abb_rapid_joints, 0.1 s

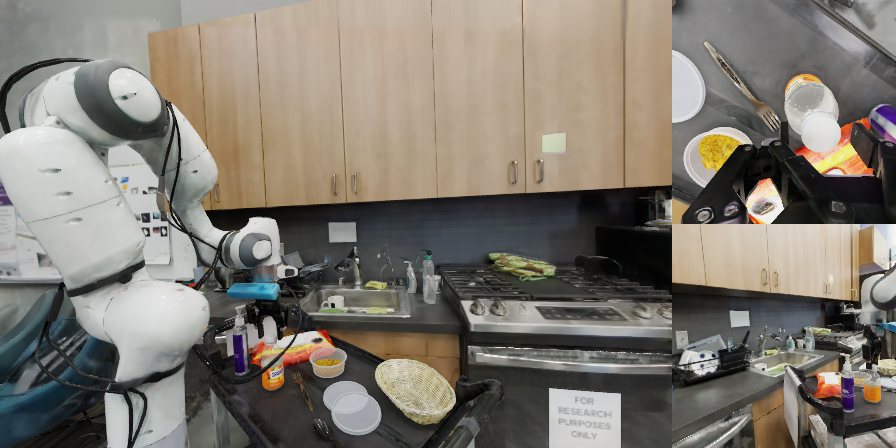R joints 10 -23 4 -164 2 143 -7, 339 83 148, 1 0 -100, -33 94 -1, 60. Camera -176 -538 495, 81 58 -4, 58 -81 -5
MoveAbsJ [9.9,-22.8,4.5,-164.3,2.3,142.8,-7.1], vmax, fine, tool0;
g_MoveTo 60.3;

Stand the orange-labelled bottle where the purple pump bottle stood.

MoveAbsJ [9.7,-20.7,4.8,-164.2,2.2,144.3,-6.1], vmax, fine, tool0;
g_MoveTo 60.1;
